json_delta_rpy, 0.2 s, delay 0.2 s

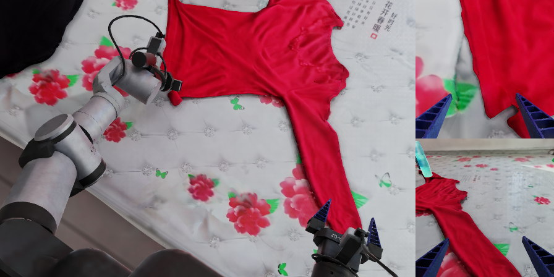R 445 -217 167, 95 14 -27, 14 -99 -1, 103. L 534 405 24, 48 14 -87, 27 -96 -1, 93. Camera 143 -14 1185, 25 16 -95, 54 -84 0

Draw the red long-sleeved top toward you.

{"left": {"position": {"x": 0.0, "y": 0.0, "z": -0.6}, "grip": 0.88}}
